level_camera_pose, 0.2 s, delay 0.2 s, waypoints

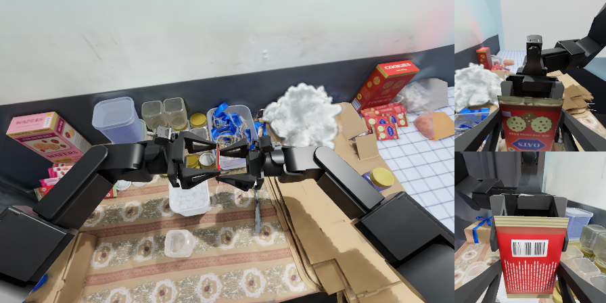R -15 418 206, -100 -1 -2, -2 -1 100, 62. L -28 386 206, 100 4 6, 6 -1 -100, 63. Base. Camera 629, 0 86 50, 100 0 0
R496605302400499498498499600062 L493596301600504506506499400063 B500500500

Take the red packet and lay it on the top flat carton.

R496604302400499498498500600056 L493597301600504506506499400058
